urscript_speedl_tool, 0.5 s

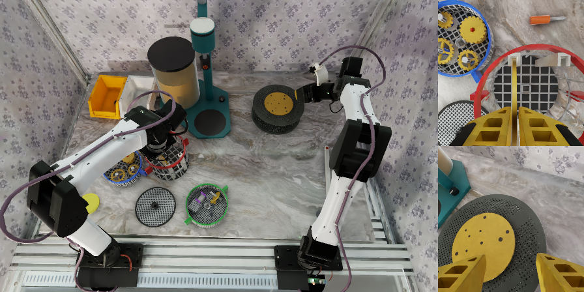R 294 743 634, -55 63 55, 81 23 54, 44. L -215 733 393, -26 92 28, 74 0 67, 4. Camera 877, -1 88 48, 100 2 0

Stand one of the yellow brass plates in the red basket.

speedl(in_tool([0.000, 0.000, 0.000, 0.00, 0.00, 0.00]), a=5) # right
rq_move(134) # right
speedl(in_tool([-0.011, -0.002, 0.026, 0.00, 0.00, 0.01]), a=5) # left
rq_move(255) # left
